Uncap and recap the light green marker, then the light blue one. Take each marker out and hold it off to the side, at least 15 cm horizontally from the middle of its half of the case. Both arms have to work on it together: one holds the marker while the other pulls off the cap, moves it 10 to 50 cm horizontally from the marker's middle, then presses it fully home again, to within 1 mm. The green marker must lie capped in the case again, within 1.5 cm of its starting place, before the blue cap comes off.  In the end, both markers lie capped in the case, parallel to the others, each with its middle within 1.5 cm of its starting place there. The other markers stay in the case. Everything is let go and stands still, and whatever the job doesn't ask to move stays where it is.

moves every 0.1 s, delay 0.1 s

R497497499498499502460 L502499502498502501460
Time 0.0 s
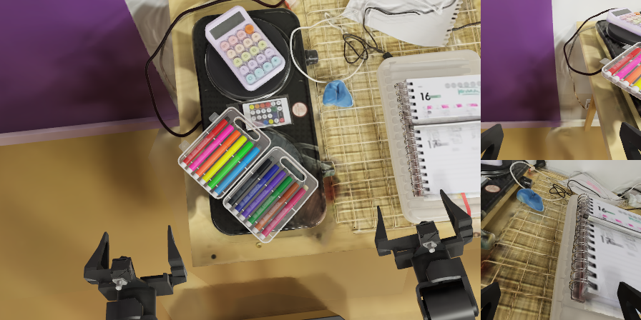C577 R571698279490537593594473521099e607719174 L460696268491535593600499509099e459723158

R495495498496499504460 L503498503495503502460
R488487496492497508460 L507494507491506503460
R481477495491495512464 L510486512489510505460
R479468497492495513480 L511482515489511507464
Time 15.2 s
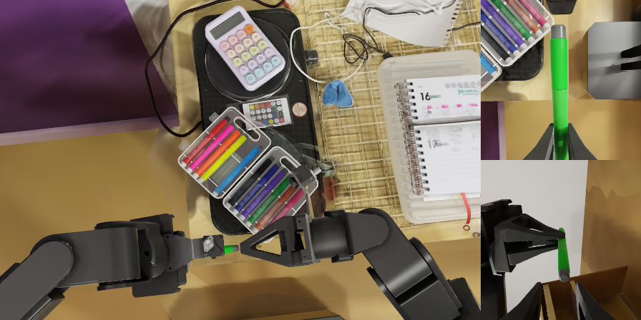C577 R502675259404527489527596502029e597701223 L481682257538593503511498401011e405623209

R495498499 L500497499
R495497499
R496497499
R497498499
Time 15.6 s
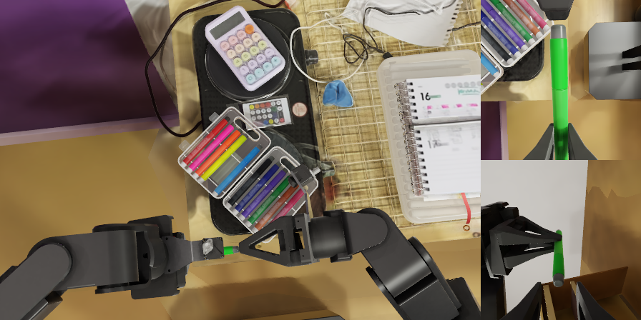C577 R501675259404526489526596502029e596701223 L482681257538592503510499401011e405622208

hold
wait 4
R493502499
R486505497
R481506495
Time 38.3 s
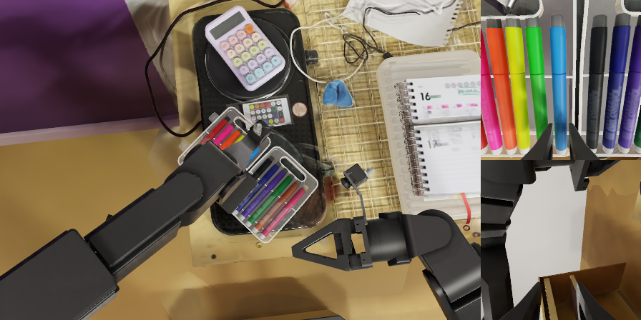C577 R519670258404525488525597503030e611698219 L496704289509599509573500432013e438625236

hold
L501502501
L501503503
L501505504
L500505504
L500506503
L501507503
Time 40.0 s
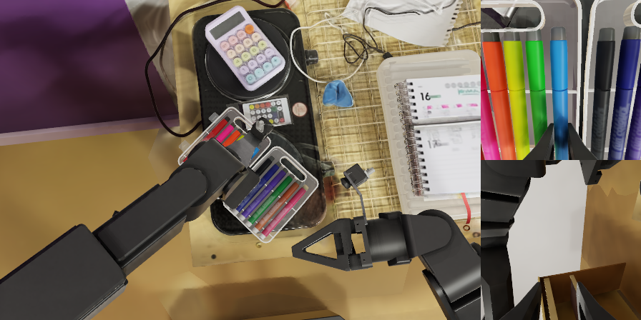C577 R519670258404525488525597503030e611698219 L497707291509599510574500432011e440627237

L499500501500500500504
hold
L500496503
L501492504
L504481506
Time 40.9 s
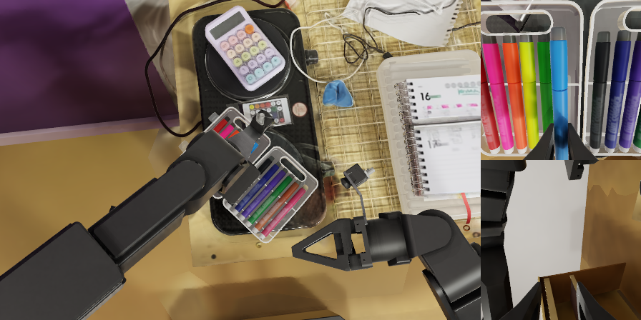C577 R519670258404525488525597503030e611698219 L497700292508599509573500432011e439623236

L492473474504515493500
L485481467503516493500
L487482465503518494500e459499473
L490480465504519493500e463501473
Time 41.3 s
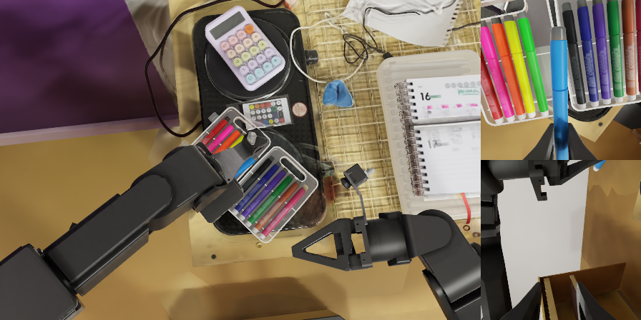C577 R519670258404525488525597503030e611698219 L491691282518598510556498417011e427619228

L492481463504519491500
R498500501 L487484464504519493500
R496501501 L488483463503519494500
R486504501 L489483465504518493500
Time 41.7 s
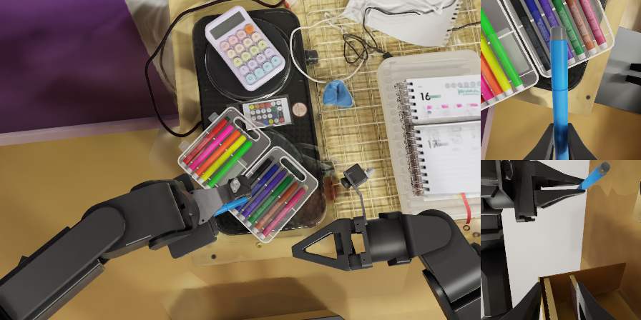C577 R519670258404525488525597503030e610698219 L486687268529595506532496405011e415619218

R478506502 L489481467504517493500
R481504501 L492484479503510496500
R479504503 L496487487503507497500e488502486
R478505506 L499488487503508497500e490503489
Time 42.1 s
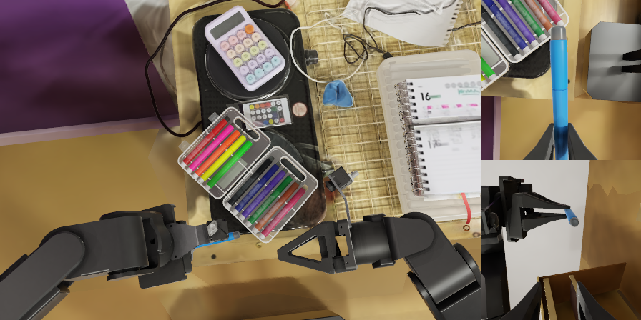C577 R514672257404526489526597503030e606699220 L482683260536593503516498401011e408619211

R478504505 L499490488503506497500
R481503503499501500500 L498496491501503498500
R485503505 L502497494
R484502503 L503496495
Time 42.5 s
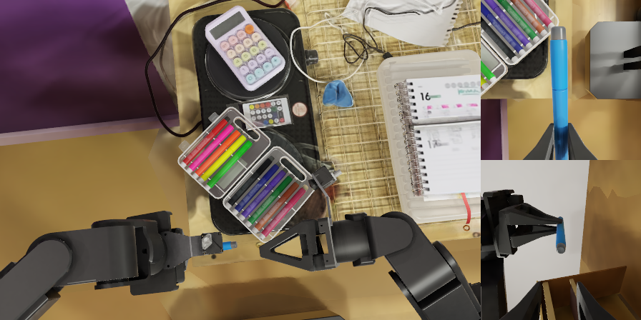C577 R507673258404526489525597503030e602700221 L481681258537593504511500401011e406619209

R485502504 L502497496
R488501505 L502497496
R491501505 L502497496
R490501504 L501497496
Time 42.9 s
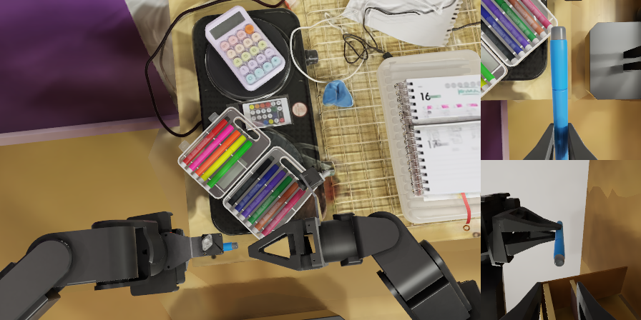C577 R504674258404526489526597503030e600700222 L481681258538592504510500401011e406619209

R489501504 L501498498
R488501503 L501499499
R491500503
R494500503
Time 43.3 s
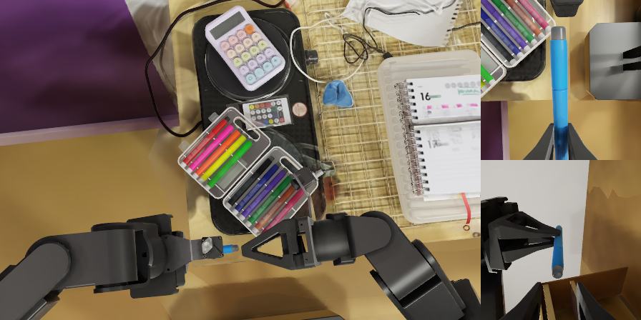C577 R502675258404526489526597502030e598700223 L481680257538592504510500401011e406620208

R496500504
R496500504
R496500502
R498500501
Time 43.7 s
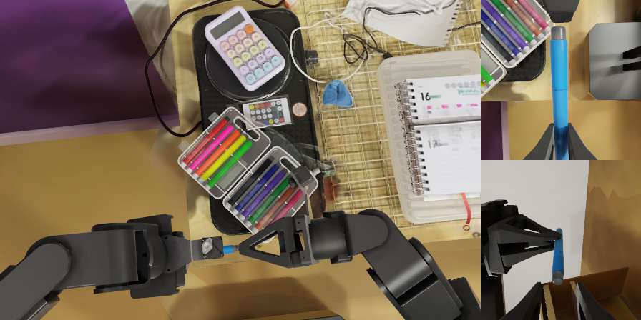C577 R501675259404526489526597502030e597700223 L482680257538592504510500401011e406620208

hold
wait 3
R493501500
R485502499
R480503497
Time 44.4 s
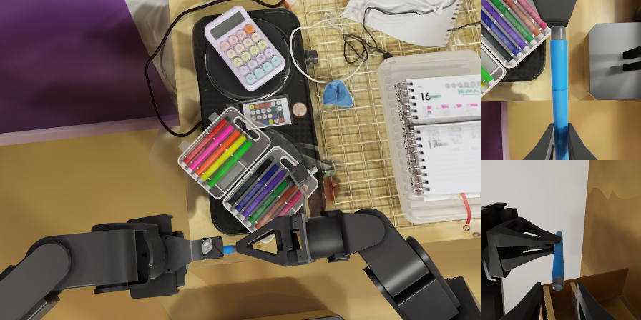C577 R499675259404526490526597502030e596700223 L482680257538592504510500401011e406620208

R481504496
R489504499
R494503499
R499502500500501500470
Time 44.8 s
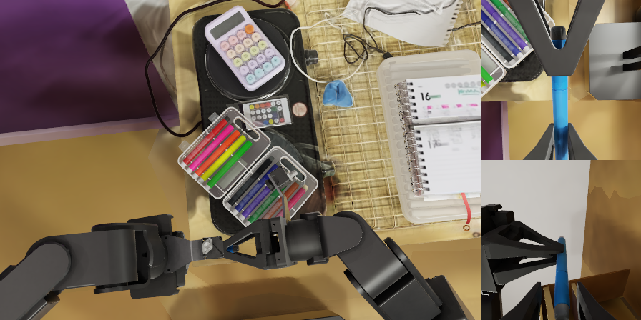C577 R493676258404526489525597502030e591701224 L482680257538592504510500401011e406620208

R499501500500500501470
R500501499500500501483
R500501498499500500491
R500500498499500500491
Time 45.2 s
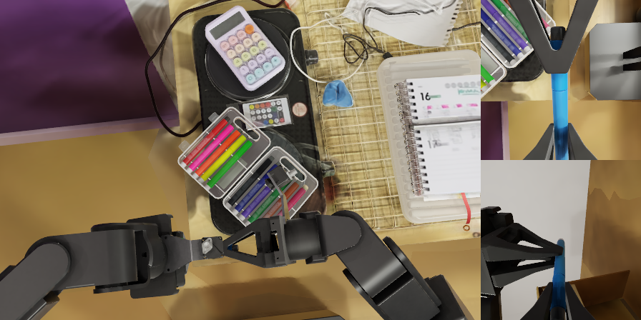C577 R493676259404525490525597503010e591701224 L482680257538592504510500401011e406620208

R500500498500500501491
R500500498
hold
R504498499
R508497500
R519494501
R531491503
R541489503 L498501501
R546489504 L497501502
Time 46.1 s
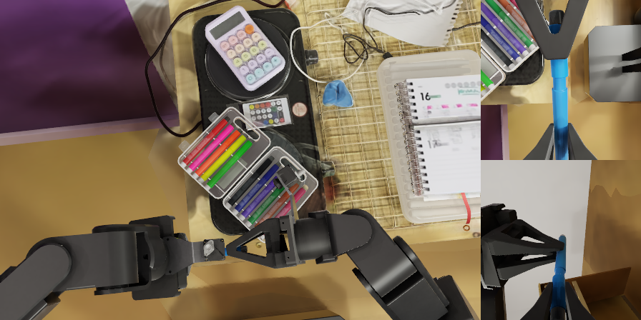C577 R498674259404525489525597502010e594701224 L483680257540592504509500400011e406620208

R537492500 L498500502
R533494498
R533495496
R516498499
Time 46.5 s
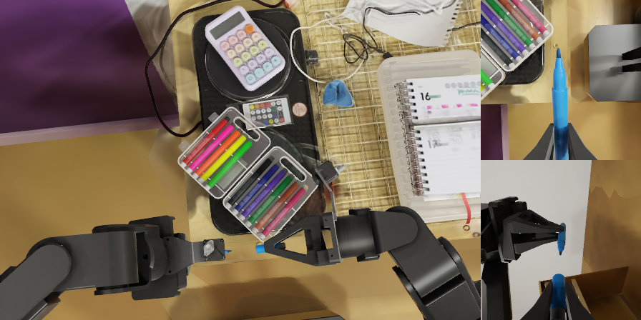C577 R512671259404524489524597503010e603699222 L482680257540592504509500400011e406620208

R497502501
R484504499
R482505498e482505503
R486506500e485504502
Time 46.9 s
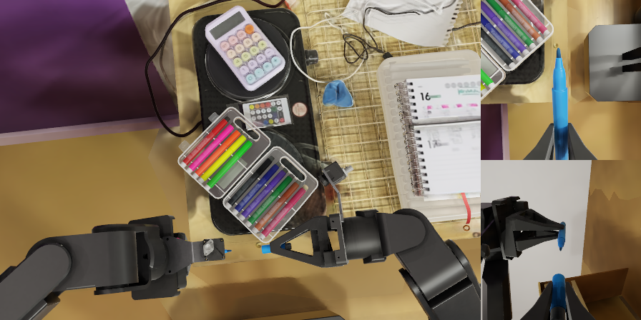C577 R510671259404525491524597504010e603700221 L482680257539592504509500400011e406620208

R489505502
R492507503
R493507503
R493506502
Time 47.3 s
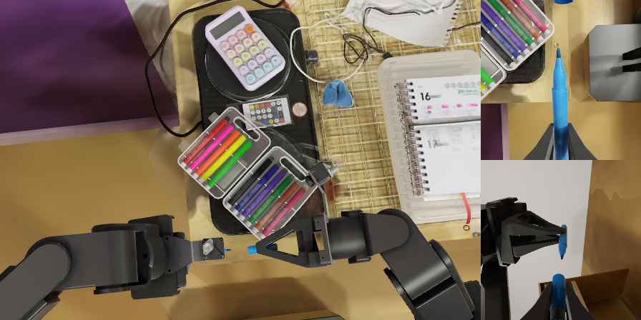C577 R506672259403524490524597503010e599701222 L482680257539592504510500400011e406620208

R493505502
R493505502
R496505502
R499504502
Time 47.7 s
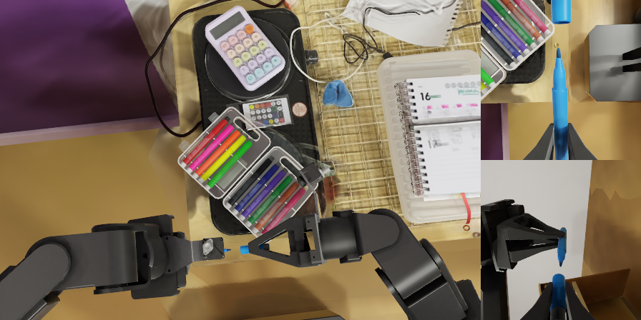C577 R504673259403524490524597503010e598701222 L482680257539592504510500400011e406620208

R500504502
R500504502
R500503502
R501502501
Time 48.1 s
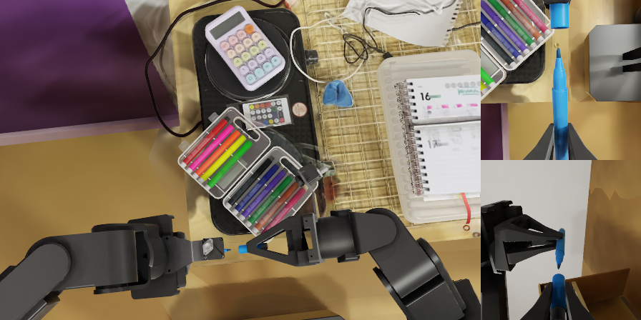C577 R503673259404525490525597502010e597701222 L482680257539592504510500400011e406620208

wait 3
R499500500
R497499499
R495500499
R494499499
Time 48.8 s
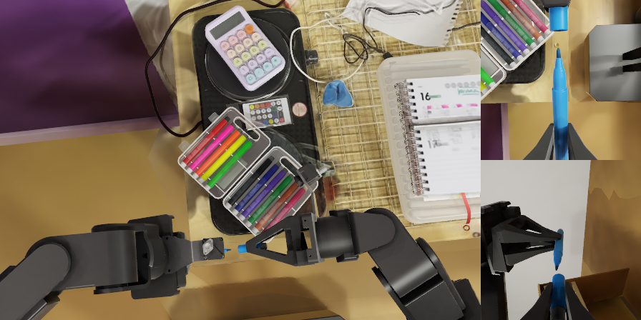C577 R503674260404525490525597502010e597701222 L482680257539592504510500400011e406620208

R495498499
R497498499
R498498500
R498498500
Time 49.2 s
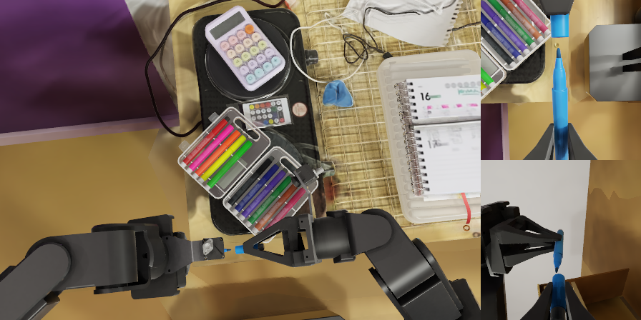C577 R502674259404525490525597502010e597701222 L482680257539592504510500400011e406620208

R498498500
R499498500
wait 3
R498500500
R496501500
R493502500
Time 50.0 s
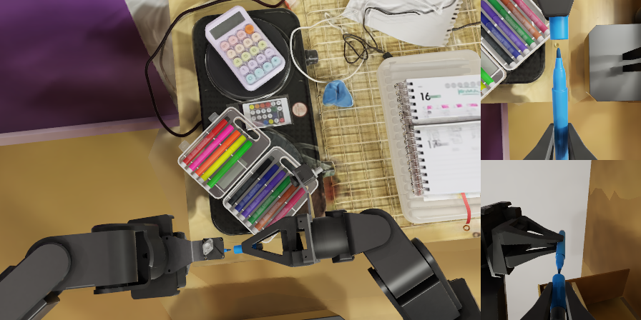C577 R501673259404525490525597503010e596701223 L482680257539592504510500400011e406620208

R491503499
R489504498
R488503498
R491503498
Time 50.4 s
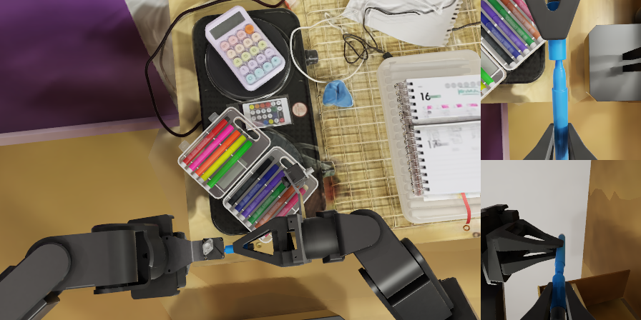C577 R497675259404525490525597502010e593701223 L482680257539592504510500400011e406620208

R493503498
R494503499
R492503499
R493503498
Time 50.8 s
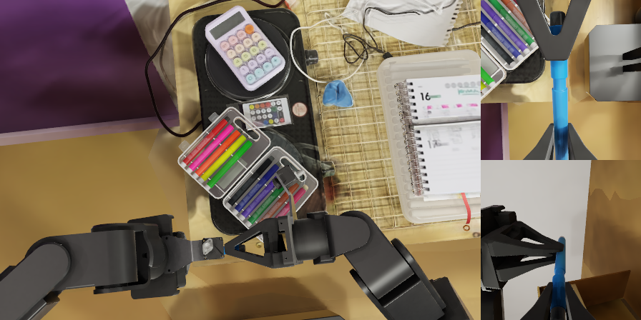C577 R495675259404525490525597502010e591702223 L482680257539592504510500400011e405620208

R493503498
R492503498 L502500499
R492502497 L503500499
R494502497 L503499499
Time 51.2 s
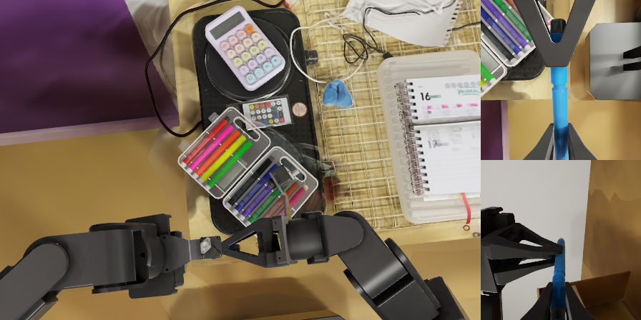C577 R493676259404525491525597502010e590702223 L481680257539592504511500401011e405620208

R497501497 L502499499
R498501497 L502499499
R499501498
R498501497
R499501498
R499501498
R499501498
R499500498
R499500498
R499500498
R499499498
R499499499
R499499499500500501521
R499499499500500501521
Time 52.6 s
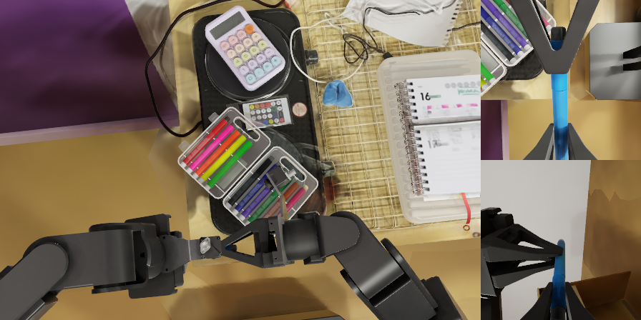C577 R492676259404525491525597502011e589702223 L481680257538592504511500401011e405620208

R499498499500500501518
R504500502
R505501503 L498501502
R505501504 L498501501
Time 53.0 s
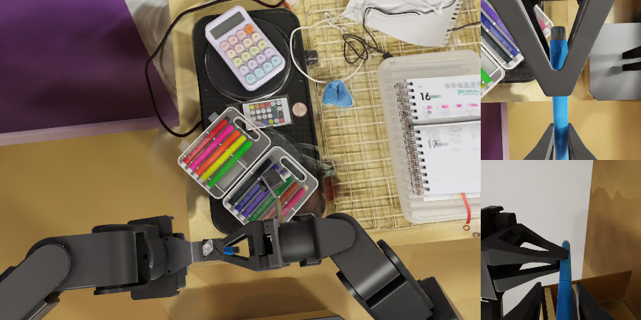C577 R491675258404524489524597503029e589702223 L482680257539592504509500400011e405620208

R503501502 L498500502
R506500502 L498500502
R510499503 L499500502
R524495504
R536491504 L500501502500499501500
R532491503 L500501502
R531491501 L502503506499496501500
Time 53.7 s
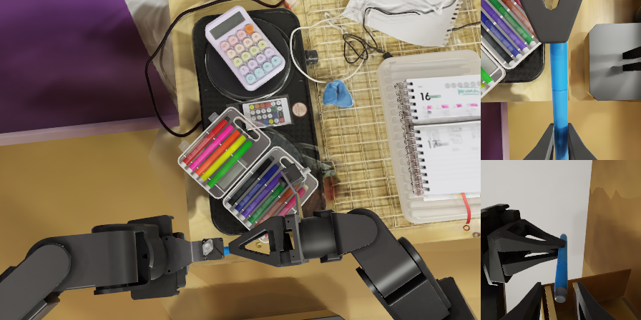C577 R501674260404525491525597502029e595701222 L482680257539592504510500401011e406619209

R532490496 L504505510499493503500
R537491499 L506506511498493503500
R537492499 L508509516497489504500
R534491497 L508512524497484506500
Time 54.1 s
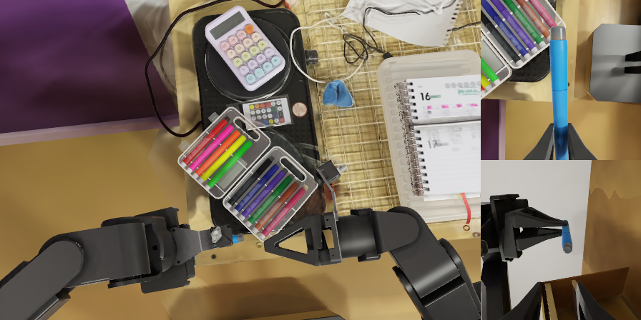C577 R511671259404524490524597502029e603700221 L484682261535593506520499402011e408619212

R523493497 L510515526496484507500
R512496499 L511516525495484507500
R503499497 L511517526495483507500
R502499497 L510517526496482507500
